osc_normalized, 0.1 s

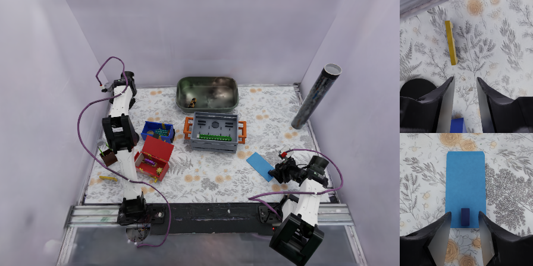R 183 -286 68, 65 53 -54, 63 -78 0, 40. L 511 443 95, 20 58 -79, 93 -36 -2, 31. Camera -196 38 975, 54 1 -84, 0 -100 -1

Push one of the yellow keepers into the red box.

[0.000, 0.000, 0.000, 0.000, 0.000, 0.000, 0.14, -0.012, 0.032, -0.035, 0.002, 0.004, 0.018, 0.34]
